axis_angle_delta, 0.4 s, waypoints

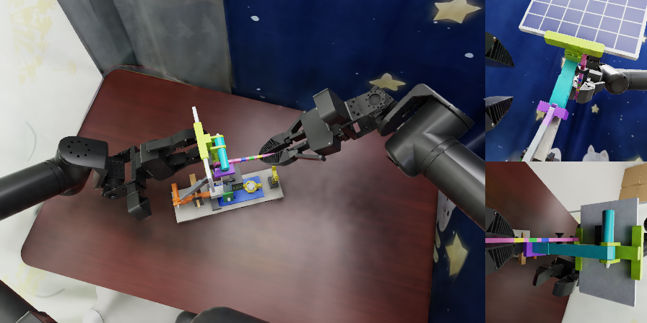R 435 38 256, -42 75 -52, 87 49 2, 5. L 451 177 219, 50 -82 29, -10 -38 -92, 34. Camera 148 14 969, 35 9 -93, 26 -97 0

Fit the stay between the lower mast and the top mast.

right position: -0.3 0.5 -2.0; rotation: 0.86 0.51 0.00 11.2; gripper: 0.0
left position: 0.0 0.0 0.0; rotation: 0.94 0.22 -0.25 0.4; gripper: 3.5
